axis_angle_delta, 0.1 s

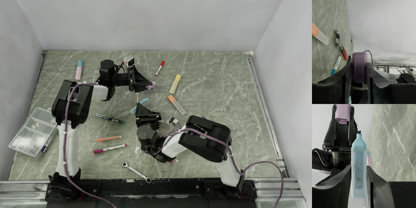R 319 48 106, 100 -2 -7, -8 -13 -99, 23. L 419 13 134, 12 -99 -5, -2 -5 100, 23. Camera -180 15 950, 52 -3 -85, -2 -100 3

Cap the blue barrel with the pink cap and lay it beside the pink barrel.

right position: 1.0 1.0 2.3; rotation: 0.85 -0.53 -0.06 7.7; gripper: 0.0
left position: -1.3 -0.2 -0.1; rotation: -0.68 0.60 -0.42 3.4; gripper: 0.0
